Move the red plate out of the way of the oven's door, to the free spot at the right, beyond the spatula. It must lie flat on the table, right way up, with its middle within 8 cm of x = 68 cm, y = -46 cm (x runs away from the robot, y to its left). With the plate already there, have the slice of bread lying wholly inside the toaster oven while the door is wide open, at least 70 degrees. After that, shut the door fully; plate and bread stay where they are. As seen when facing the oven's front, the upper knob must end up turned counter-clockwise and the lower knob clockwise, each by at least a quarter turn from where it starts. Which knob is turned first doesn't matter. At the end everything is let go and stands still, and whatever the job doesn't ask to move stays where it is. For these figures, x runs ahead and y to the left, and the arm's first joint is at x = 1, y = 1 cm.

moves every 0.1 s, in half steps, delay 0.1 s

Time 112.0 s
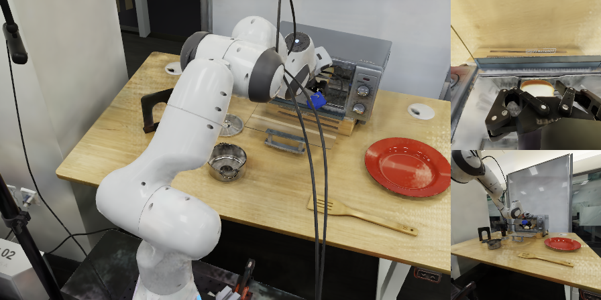C543 R572737574522585548409500542087e507632454

R469436424
R469446424500498500500
R468446419
R466446417502498500500
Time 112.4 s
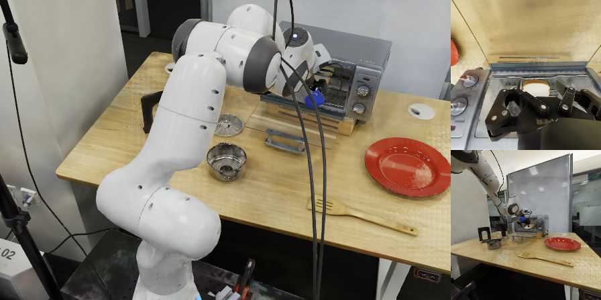C543 R569732565522586546410500543087e504623448

R468446419
R472444418502496498500
R478446422502494498500
R483448433504494498500
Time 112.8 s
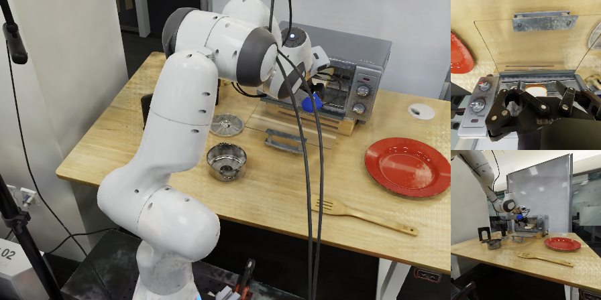C543 R565727552521587544410500544087e501614440

R486454445504494496500
R491460461506496496500
R494464473506496496500
R497466484506496496500
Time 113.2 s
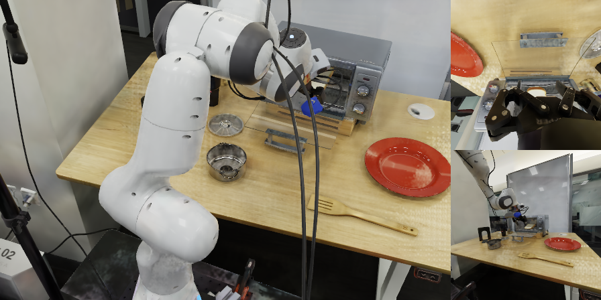C543 R562724542520588542410500543087e499607433

R501466490506496496500
R502468494506496496500
R502468496506496496500
R504468498506494496500
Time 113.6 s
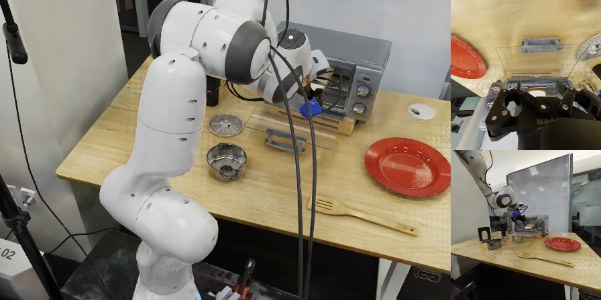C543 R561722538520589542410500543087e497605430

R504468498506494496500
R506470502506496496500
R506472506506496496500
R505474512508496497500
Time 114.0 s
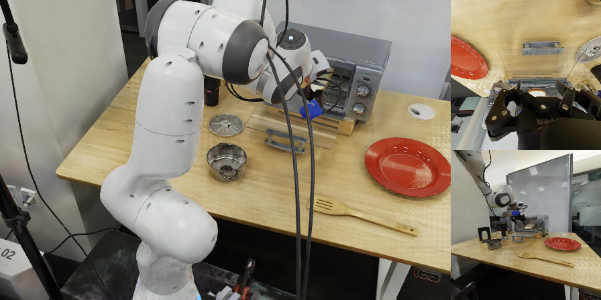C543 R561721535520589542410500543087e496604428

R507476517508496497500
R509476517508496497500
R511476519506496494500
R511478517506496494500
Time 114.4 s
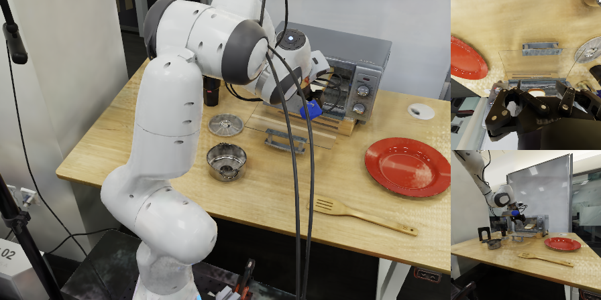C543 R560720535520588543410500543087e496603427

R509484515504498496500
R505492512
R505498508
R503500508
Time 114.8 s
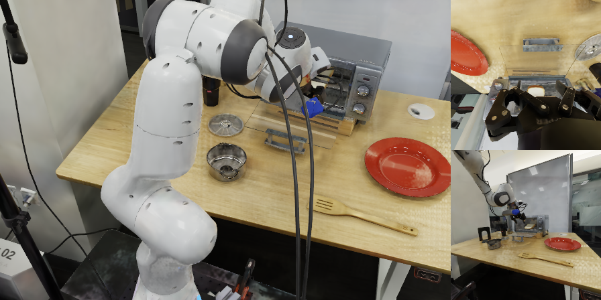C543 R561718536521587544409500542087e496603426

R504502506
R502504504
R502506504
R502506502
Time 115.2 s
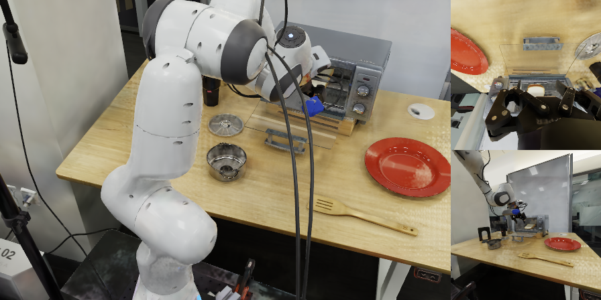C543 R561718536521587545409500542087e496603427

R502506502
R502506502
R502504502
hold
hold
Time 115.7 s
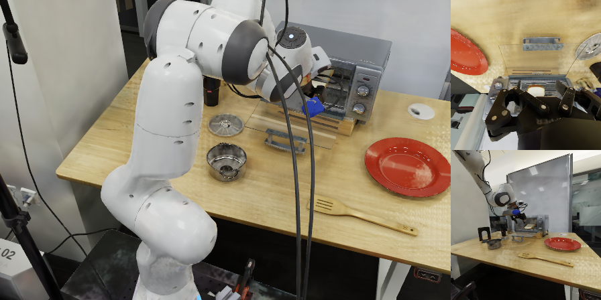C543 R562718537521587545409500542087e496603427

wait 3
R500500496e500500498
R501506490500502504500e500500498
R505514480499506508500e502500498
R508526467497510512500e504500496
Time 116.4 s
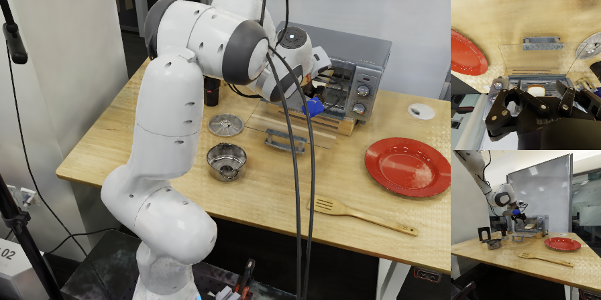C543 R562719537520587545410499543087e497603427

R509538453495512518500e508500497
R509548438494516522500e508500495
R505554430494518528500e509500493
R500558422496522532500e511500491
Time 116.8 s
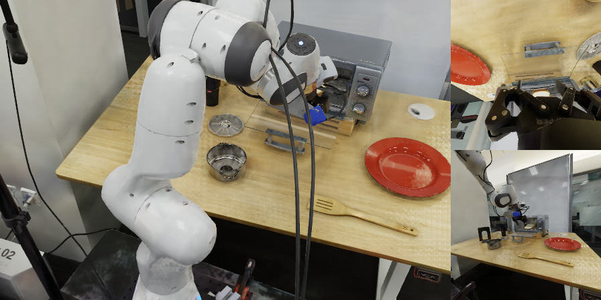C543 R564725530515589542414491551087e498604427

R494560419498524534500e511500491
R488560417499526538500e511498489
R480560418501526540500e511498489
R473556424505528542500e511500489
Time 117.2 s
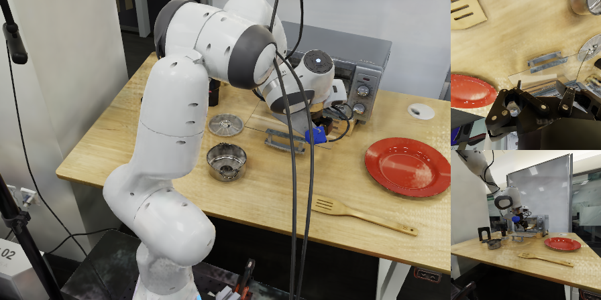C543 R564732521506591541424477561087e500605427

R469550430509530543500e513500487
R466544437515532543500e513500487
R466538445519532541500e515500487
R469530456523534540500e515500485
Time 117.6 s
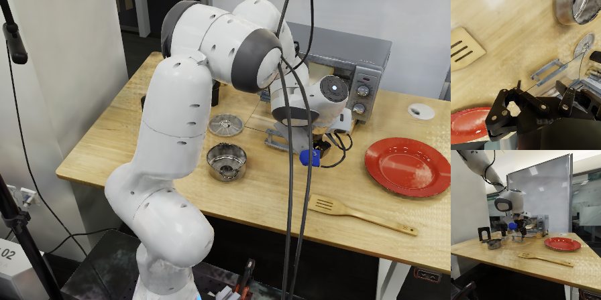C543 R561740512493588546442459570087e503605426

R472522466525536538500e515500485
R480514474529536536500e515500485
R487506481532538532500e515500485
R499500486532538528500e513500485
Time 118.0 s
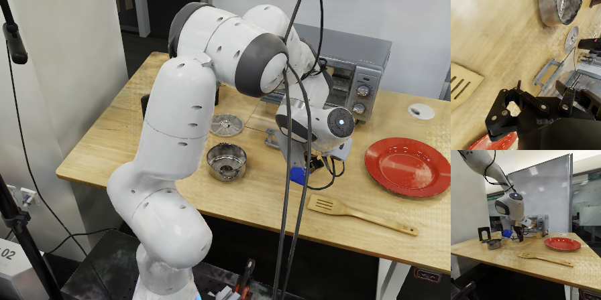C543 R558744509487577562469437571087e506606425

R509494491534540523500e513500485
R517488491533540518500e513500485
R525486492533540514500e511500485
R531484488531538512500e511498485
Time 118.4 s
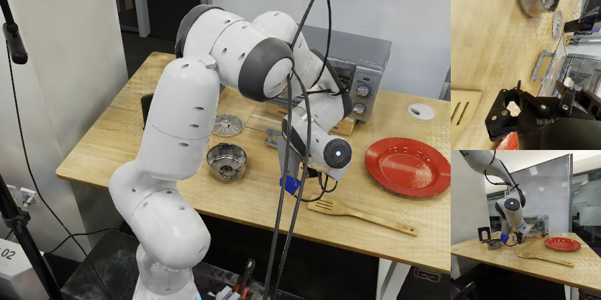C543 R561743509493565575488425565087e508607423

R537482487529536508500e511498485
R539482483526534506500e509498485
R540484481522532504500e507498486
R534486478520528501500e505498488
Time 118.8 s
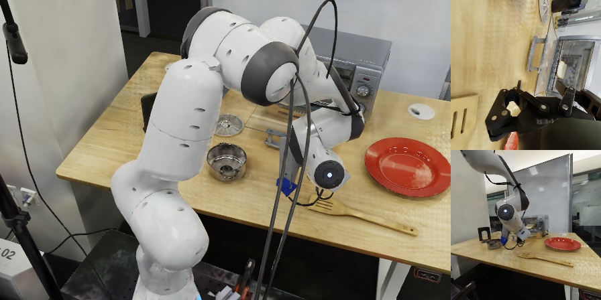C543 R568740509507554584502416554087e510607422

R528490480516524501500e503498490
R520492479512518501500e503498490
R509496481508512501500e501496492
R501498484506508500500e499496492
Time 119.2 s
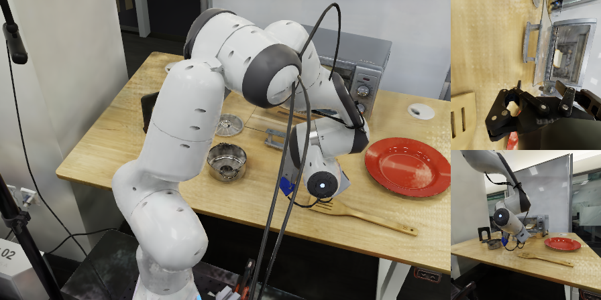C543 R574739508517547587508412546087e511608421

R493500485
R489502487
R489502487
R489502487
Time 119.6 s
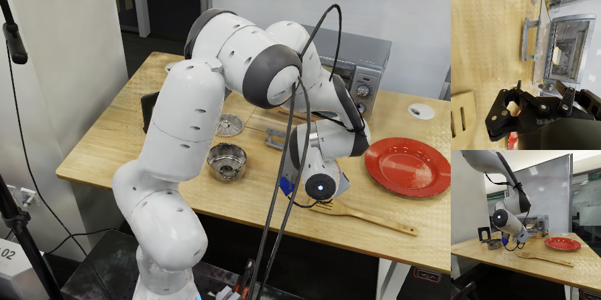C543 R574738508519546587509411545087e512608421

R491502487
R493500491
R496496494
R498494498
